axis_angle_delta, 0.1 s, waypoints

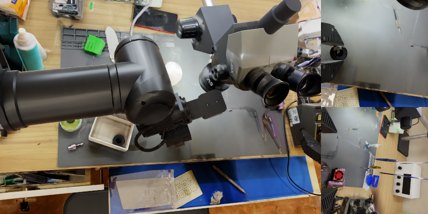R 262 -341 177, 78 22 -59, 26 -97 -1, 100. L 276 -23 45, 7 -34 -94, -97 -23 1, 29. Camera 155 207 719, 26 -27 -93, -7 -96 26

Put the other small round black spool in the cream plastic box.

right position: 0.0 0.0 0.0; rotation: 0.77 -0.63 0.06 0.1; gripper: 10.0
left position: -2.1 6.5 1.5; rotation: -0.19 0.26 0.95 21.0; gripper: 2.3
